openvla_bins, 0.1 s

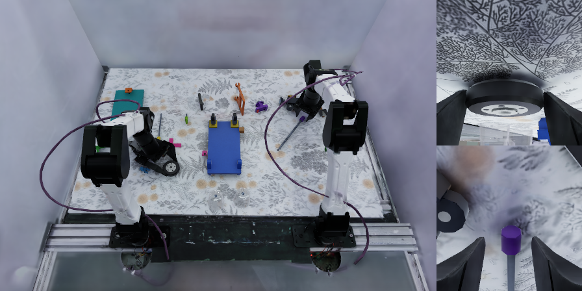R 354 -125 1126, 19 29 94, 78 54 -33, 40. L -190 78 1024, 23 61 76, 52 -74 43, 63. Camera 937, -1 -50 -86

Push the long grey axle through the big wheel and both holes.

128 128 128 128 128 128 113 128 128 128 128 128 128 64
